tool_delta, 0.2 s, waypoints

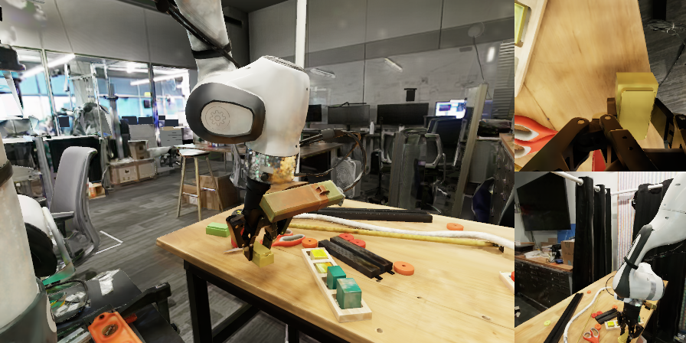R -7 261 500, -14 97 22, -85 0 -53, 32. Camera 315, -1 20 98, 100 3 0

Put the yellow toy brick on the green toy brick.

R415504459494501479468
